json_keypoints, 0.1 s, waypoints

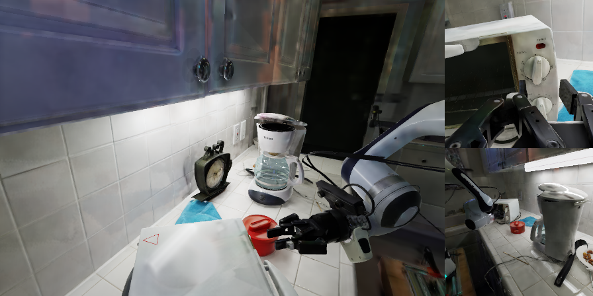R 485 126 145, 80 59 -10, 57 -81 -14, 38. Camera 435 564 523, 38 -86 -34, -91 -41 3
{"arm": {"points": [388.4, 55.5, 157.0, 468.1, 149.4, 149.3, 501.3, 102.9, 141.3]}}

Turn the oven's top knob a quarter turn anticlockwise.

{"arm": {"points": [397.7, 59.7, 154.9, 477.3, 153.5, 145.7, 510.4, 107.1, 138.0]}}
